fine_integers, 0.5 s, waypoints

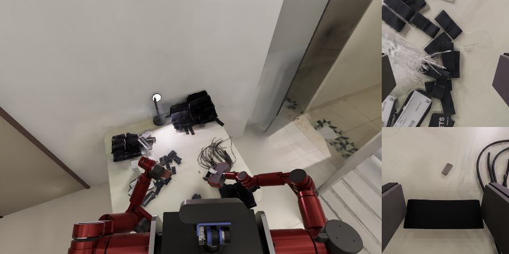R 464 -49 44, 38 63 -68, 86 -51 1, 62. L 456 229 130, 28 -19 -94, -57 -82 0, 78. Camera -85 39 1232, 62 1 -78, -2 -100 -3
46387,-4889,4411,-22331,-12716,-9846,6246,45599,22897,12996,28603,-8954,5045,7800

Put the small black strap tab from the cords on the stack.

35505,842,4411,-22297,-12593,-9829,5766,45604,22890,13005,28501,-9005,5164,7795
